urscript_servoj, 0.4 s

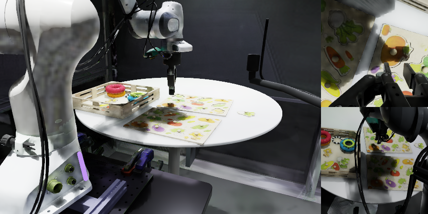R joints 13 36 -16 -106 12 138 65, 641 -25 71, 0 0 -100, 96 29 0, 27. Camera -346 -408 371, 86 38 -33, 40 -92 0
servoj([0.2257, 0.6257, -0.2784, -1.8570, 0.2132, 2.4066, 1.1348])
rq_move(178)

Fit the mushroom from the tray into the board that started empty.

servoj([0.3590, 0.5660, -0.3042, -1.9319, 0.2225, 2.4119, 1.4257])
rq_move(179)
